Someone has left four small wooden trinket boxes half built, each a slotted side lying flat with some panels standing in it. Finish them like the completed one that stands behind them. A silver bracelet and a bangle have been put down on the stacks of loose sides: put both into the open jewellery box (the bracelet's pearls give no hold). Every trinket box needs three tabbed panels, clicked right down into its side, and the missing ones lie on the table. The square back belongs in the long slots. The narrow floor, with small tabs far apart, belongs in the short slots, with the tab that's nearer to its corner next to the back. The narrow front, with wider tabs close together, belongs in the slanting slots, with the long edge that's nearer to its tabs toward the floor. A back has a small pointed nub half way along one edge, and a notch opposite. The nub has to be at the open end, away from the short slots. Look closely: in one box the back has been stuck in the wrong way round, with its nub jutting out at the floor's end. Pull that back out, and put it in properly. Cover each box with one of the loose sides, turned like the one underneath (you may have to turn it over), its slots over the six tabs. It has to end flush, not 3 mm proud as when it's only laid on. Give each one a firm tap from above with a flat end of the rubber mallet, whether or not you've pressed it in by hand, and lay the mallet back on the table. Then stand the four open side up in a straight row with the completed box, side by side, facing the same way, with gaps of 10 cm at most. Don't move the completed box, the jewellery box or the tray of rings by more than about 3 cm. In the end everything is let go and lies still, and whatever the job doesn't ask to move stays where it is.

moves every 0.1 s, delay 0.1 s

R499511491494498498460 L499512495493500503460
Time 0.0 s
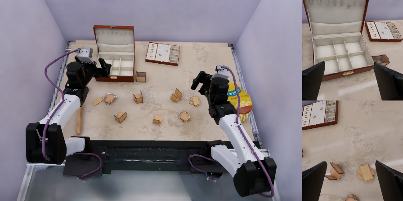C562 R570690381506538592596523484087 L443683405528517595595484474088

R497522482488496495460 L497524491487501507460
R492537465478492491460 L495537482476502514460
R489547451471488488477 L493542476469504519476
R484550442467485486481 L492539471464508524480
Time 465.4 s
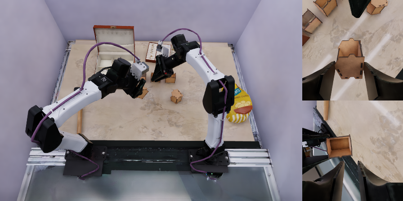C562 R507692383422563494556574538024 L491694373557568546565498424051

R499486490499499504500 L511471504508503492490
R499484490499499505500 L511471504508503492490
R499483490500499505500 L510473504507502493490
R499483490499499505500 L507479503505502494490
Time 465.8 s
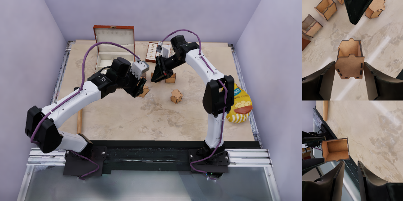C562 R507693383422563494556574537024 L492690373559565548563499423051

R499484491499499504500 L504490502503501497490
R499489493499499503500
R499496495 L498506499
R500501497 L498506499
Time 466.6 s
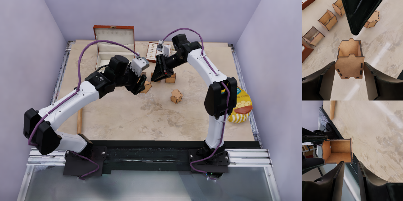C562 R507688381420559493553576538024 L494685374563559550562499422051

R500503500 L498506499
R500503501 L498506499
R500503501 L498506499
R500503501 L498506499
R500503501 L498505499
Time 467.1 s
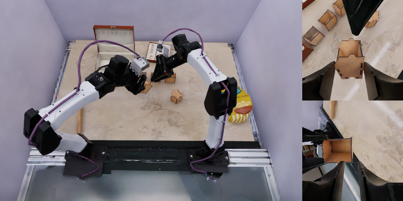C562 R507688381420559493553576537024 L494685374563559550562499422051

R500503501 L499504499
R500503501 L499503500
R500503501 L499502500
R500502501 L499502500
R500502501 L499502500
R500502501
R494505503502501500500
R489508505504502499500
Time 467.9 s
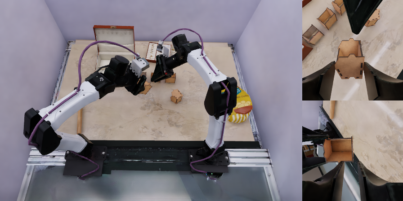C562 R507688380420559493553576537024 L494686374563560549562499422051

R483510504504501499500
R481509504505501500500
R483507504505501500500
R486509504503502500500
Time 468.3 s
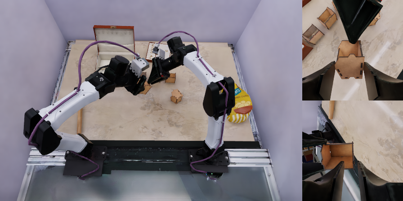C562 R502692379420560492553576538024 L494686374563560549562499422051

R491506504503502499500
R494504505
R497502505
R499501506
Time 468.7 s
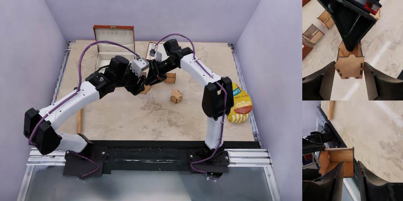C562 R499694378420560492553576538024 L494686374563560549562499422051

R500499506
R500498506
R500498505
R500498505
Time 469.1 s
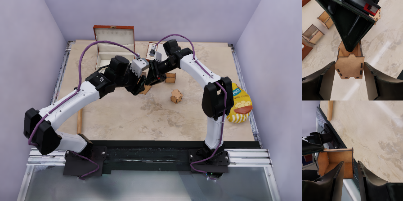C562 R499695378420560492553576538024 L494686374563560549562499422051

R500498505
R500498503
R500498502
R500497501
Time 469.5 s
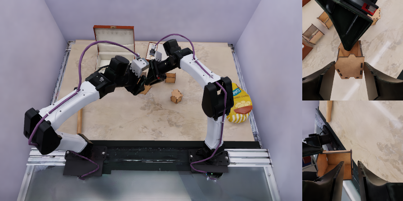C562 R499695379421561494554575539024 L494686374563560549562499422051

R500497500
R500497500
R500497500
R500497499
R500497500
R500498500
R500497499
R500498500
R500498500
R500498500
R500498500
R500498500
R500498500
R500498500
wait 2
R500499500499499500476
R500499500499499500477
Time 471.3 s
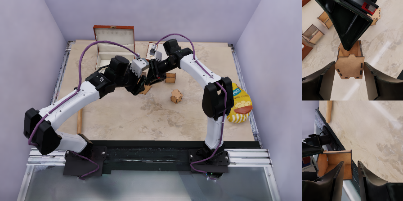C562 R499695380421561495554574539020 L494686374563560549562499422051

R500499500499500500485
R499498499
R498498499
R499498499
R498498499
R498499499
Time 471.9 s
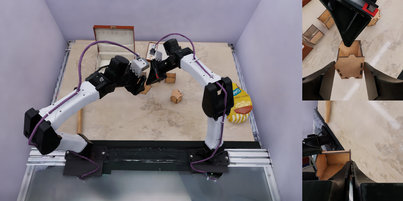C562 R499695380421562495555573540003 L494686374563560550562499422051

R498499499
R498499499
R498499499
R498499499
R498499499
R498499499
R498500499 L500501500499500500520
R498500499 L500501500499500500520
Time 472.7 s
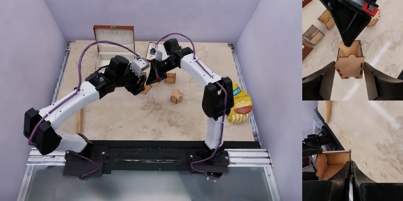C562 R499695380421562495555573539002 L494686374563560550562499422051

R498500499 L500501500499500500519
R501505500
R503510502502500497499
R504510503502500497499
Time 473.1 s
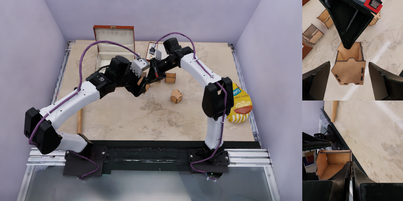C562 R498692379419558493552577538002 L494687374562561549562499422069

R504510503502500497499 L500498500
R503510503502500497499 L499499499
R503510503502500497499 L499499498500500500500
R503509502502500497499 L493496493499500501500
R503508502 L488494488498501502500
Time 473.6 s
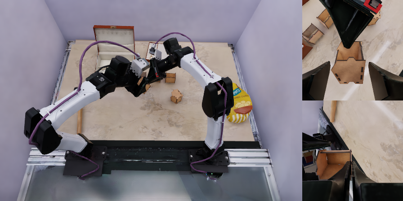C562 R498692379419559493552576539002 L494687374562561549562499422069

R502507501 L482487484
R501505500 L478478482
R501504500 L481473485502501498500
R502502500499501499499 L484472490503500497500
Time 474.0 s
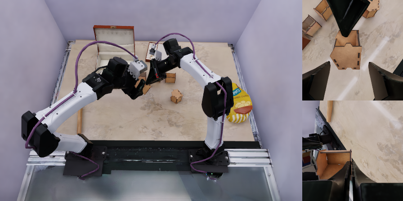C562 R499694379421561494554574539002 L490686369561564546562498422069

R511502504501504495499 L490476495504500497500
R520503509502506490499 L494478499504500497500
R542500519505512482499 L497481500504501497500
R562494526508517476499 L498483502504501497500
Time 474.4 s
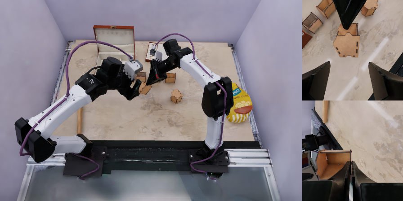C562 R501697380424565496559571539002 L487683367561564547563498422069

R578484537511522472499 L499483502504501497500
R586473541514524470499 L499483502504501497500
R587464540515523469499 L499483502504500497500
R586461536515523469499 L499483502504500497500
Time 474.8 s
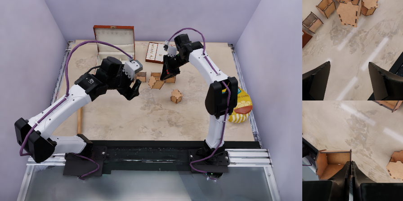C562 R521698392444582514581551529002 L486683367561564547562498422069

R587463533512522468499 L499485502504500497500
R588468531509523468499 L500490501503500498500
R585472535508523469499 L500496500
R582479538508524470499
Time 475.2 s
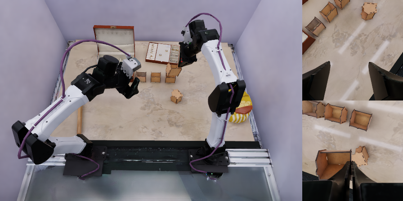C562 R544686405473589536596523516002 L486679367563560549563499422069

R566496540509520476499
R552508541512517482499
R531525530510510490499
R515536526510506497499 L501501501
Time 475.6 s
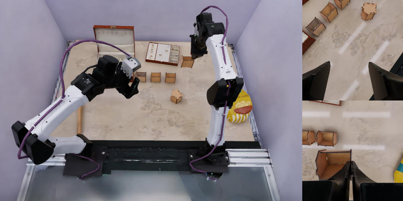C562 R561688416499590544600501500002 L486678367563560549563499422069

R508540516510503499499
R506530513513503500499
R506515513515503501499
R505507515515503501499 L501502501
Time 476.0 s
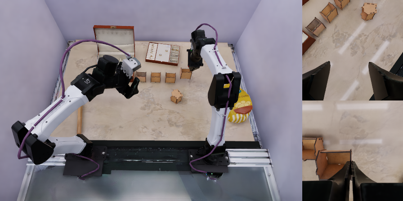C562 R563713415502593537600498499002 L486678367563560549563499422069

R506504515513503501499 L501502501
R506505512511503500499
R507501509509503500499 L500501502
R506497508508503500499
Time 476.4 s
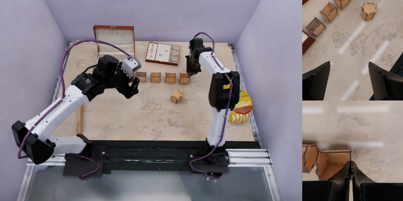C562 R563724414502592539600499499002 L486679367563561549563499422069

R507491507507503500499
R507491506506503500499
R507491506506503500499
R507490507505503499499
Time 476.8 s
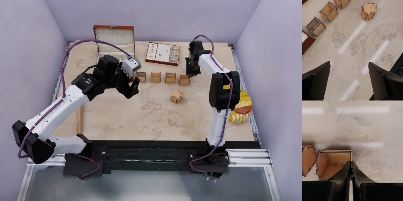C562 R563726414502592540600499499002 L486679368562561549563499422069

R507490507505503499499
R507490507505503499499
R507490507505503499499
R507490507505503499499
R506491507505503499499
R506491506504502499499
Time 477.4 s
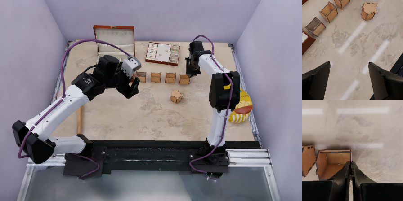C562 R563726414502591541600499499002 L486679368563561549563499422069

R506491505504502500499
R505491503503502500499
R502492501
R498492499
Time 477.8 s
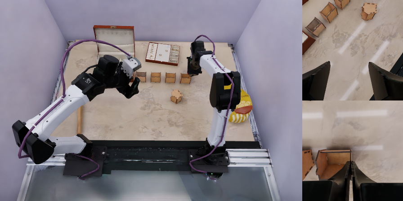C562 R565725416503590543600498497002 L486679368563561549563499422069

R497493499
R497495499
R497497498
R498500498
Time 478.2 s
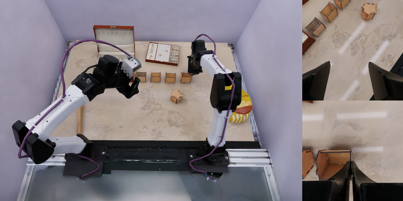C562 R565723416503589545600498496002 L486679368563561549563499422069

R498500498
R499501498
hold
hold
hold
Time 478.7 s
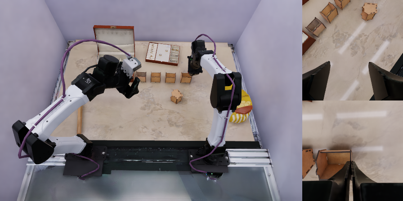C562 R566724416503590544600498496002 L486679368563561549563499422069

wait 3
R497502501501500499499
R496504501501500498499
R496507501
R496510500
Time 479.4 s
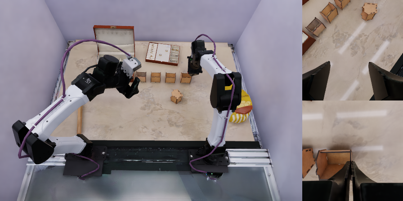C562 R565724415504590544600498496002 L486679368563561549563499422069

R499511500
R501513499
R501511500
R501508501
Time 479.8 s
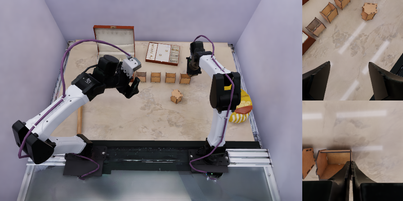C562 R564725415504590544600497497002 L486679368563561549563499422069

R500506502
R501506502
R501506501
R500506501
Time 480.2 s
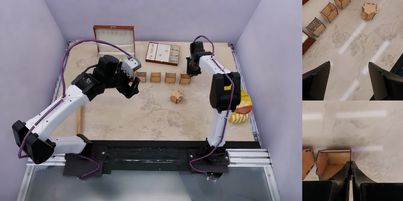C562 R564725415504590544600497496002 L486679368563561549563499422069

R500506501
R500506500
R500505500
R500505500499500498515 L500500499500501500517
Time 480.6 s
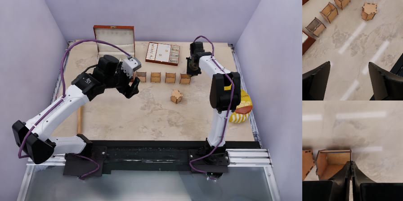C562 R564725415504589545600497496002 L486679368563561549563499422069

R500505500499500498515 L500500500500500500517
R500505500499500499513 L500500499500501500513
R500505499
R502506498
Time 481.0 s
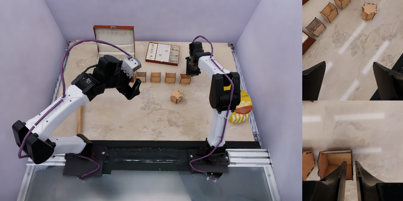C562 R564725416506588546600496496016 L486679368563561549563499422086

R502506498
R502506498
R501506497
R501505497
R500499495497500500500
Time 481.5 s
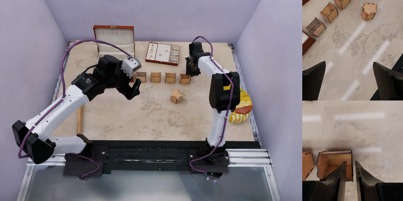C562 R564726416506589546600495496016 L486679368563561549562499422086

R501494494497500500500
R500488493496500500500 L500500501500499500500
R501480494497500500500 L499500502500497500500
R500467497 L504502508500491500500
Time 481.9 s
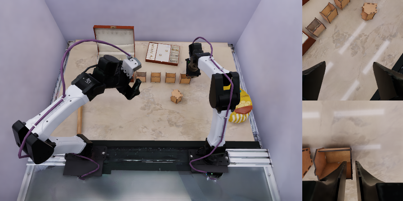C562 R564727413506590542600495497016 L486679368563560549562499422086

R499457499500500500500 L509505513500486501500
R501452492500500501500 L528515519499478502500
R503451485 L545525522497473503500
R510457463499501502500 L560535520494471504500
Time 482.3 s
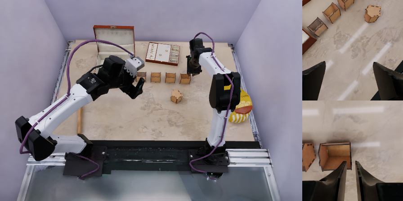C562 R565721413507592540600494497016 L491681370557562553568500427086

R514458447499501503500 L563540519493469505500
R520461430498501504500 L561538517494469506500
R523467420495502504500 L557536514495471506500
R523474417493501503500 L551535511495473507500
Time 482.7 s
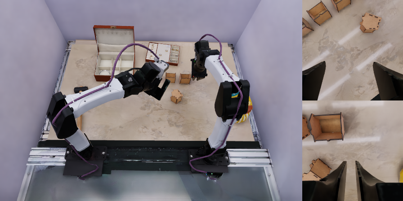C562 R569712398506593536600495495016 L514694373542571557581499441086

R522479415491500503500 L544536508494474509500
R521481414491499503500 L536533506494478509500
R521481414491499503500 L530530504495481509500
R519482422492498503500 L520527503497485508500
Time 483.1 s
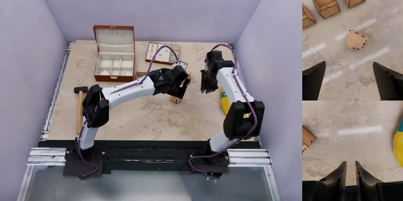C562 R576707374506595529600497491016 L534702377530575559590499456086

R516484430493498503500 L516524504499488506500
R512489444494497502500 L507525504500492505500
R509492454495497502500 L502525504501495504500
R505494465496497502500 L495522501501496505500
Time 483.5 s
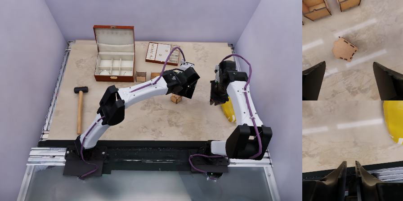C562 R583703356506597525599497488016 L542708379525577559593498463086

R503494473497498502500 L493519501501496505500
R501495480498498502500 L491519500501496506500
R500495485 L490520500500496506500
R499496488 L490519499500496506500
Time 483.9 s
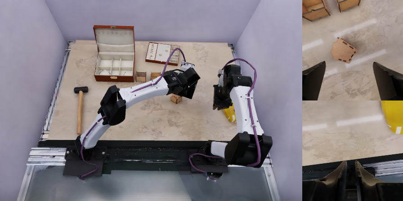C562 R584702350506597523599497487016 L543709379525577559593498463086

R499497490 L490519499501496506500
R498497492500497501500 L490519500501496506500
R498497492 L490519500501496506500
R497497492 L492514500501497505500
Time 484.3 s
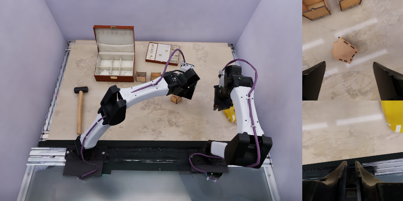C562 R585702349506597523599497487016 L542711379523577559593499464086

R497496493 L495508500501497503500
R498496494 L497503499
R498498496 L499501499
R499500498 L500500498
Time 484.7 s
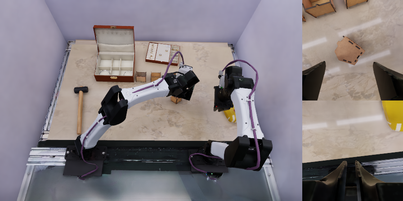C562 R584701347505597523599498489016 L540714380519577561594503467086

L500500498
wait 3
L502504501
L505508504
L506513506
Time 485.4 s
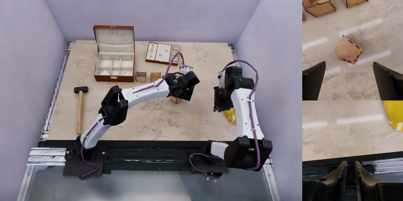C562 R584701347504597523599498490016 L540714379519577561594503467086

L508516508
L508513511
L508509513501501497500
L507506514501500496500
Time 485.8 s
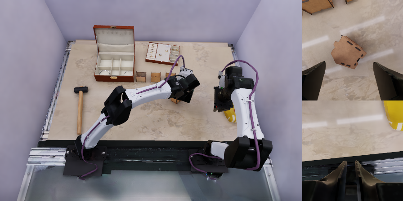C562 R584701347504597523599498490016 L541720379517578560594505467086

L506507514501500497500
L503508512
L501509511
L499505510
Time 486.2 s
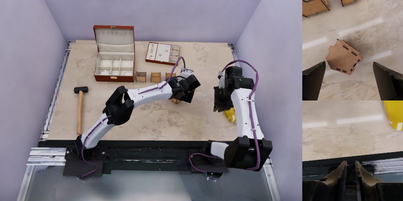C562 R584701347504597523599498490016 L543723381518577561594504467086

L499502510
L498501508
L498501508
L498501508
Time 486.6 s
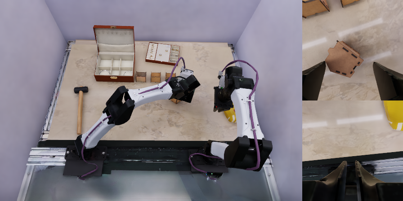C562 R584701347504597523599498490016 L543723381518577561594503467086

L498501507
L498501507
L499501504
hold
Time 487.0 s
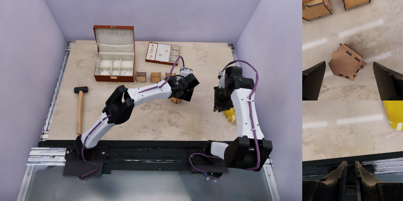C562 R584701347504597523599498490016 L542723384518577561595503468086

L502501497
L502501497
L502501498
L501501498
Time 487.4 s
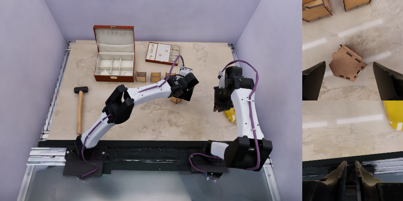C562 R584701347504597523599498490016 L542723384519577561594503467086

hold
hold
hold
hold
L500499500500500500460
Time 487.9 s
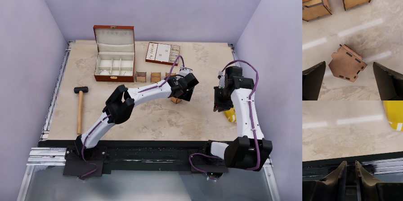C562 R584701347504597523599498490016 L542724384519577560594503467086

L500499500500500500460
L500499500500500500460
L500499500500500500460
L500499500500500500460
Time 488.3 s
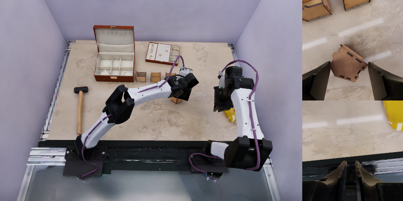C562 R584701347504597523599498490016 L542724384519577560594503467067

L500499500500500500460
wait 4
R490496500498495508509 L498492497499502502490
R481493501496489516509 L496486494497504504490
R469480509495482531507 L500474490495516504490
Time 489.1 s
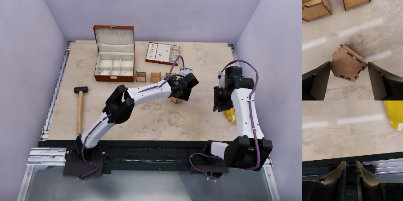C562 R583701347501598522600501490021 L542724383518578560594503467067

R461465517496476542500 L506464487494527503490
R459452529502476550500 L509459483495543501490
R457446534506477555500 L510453481496553498490
R459445536512482556500 L508445483501560494490
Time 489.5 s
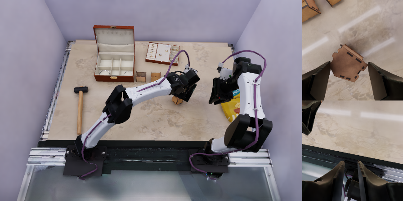C562 R577694356465592517594534504024 L545719379529582549583504444067

R462443538516487555500 L507434483506564489490
R468451535517493548500 L507430482512565485490
R473458534517497540500 L510430482516565481490
R474475526513499527500 L512434481521563477490
